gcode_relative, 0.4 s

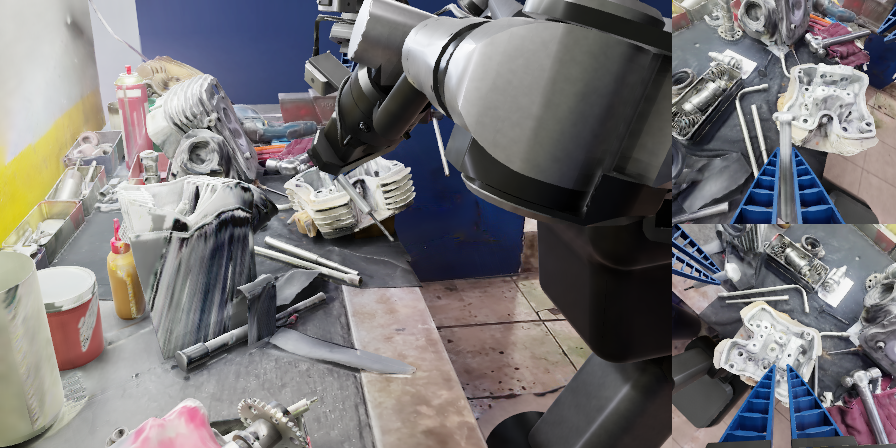R 281 -278 199, 32 31 -90, 69 -72 0, 11. L 317 -94 137, 23 -70 -68, -85 -48 20, 12. Camera 401 735 432, -9 -91 -40, -100 10 0

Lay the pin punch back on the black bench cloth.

T1 G91 G1 X0.0 Y0.0 Z0.0 A0.0 B0.0 C0.0 S10.0
T2 G91 G1 X-9.1 Y3.5 Z-21.2 A5.7 B1.6 C0.6 S0.0
